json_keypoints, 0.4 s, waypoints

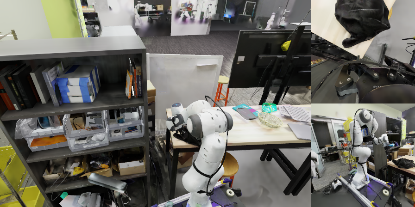R 469 -130 120, 3 -20 -98, -99 -17 0, 89. Camera -451 469 1129, 78 -32 -54, -37 -93 0
{"arm": {"points": [465.6, -105.3, 237.5, 523.1, -120.8, 119.9, 415.6, -138.8, 120.2]}}

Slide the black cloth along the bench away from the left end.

{"arm": {"points": [480.0, -128.4, 207.6, 539.9, -128.0, 90.3, 441.3, -174.5, 90.4]}}
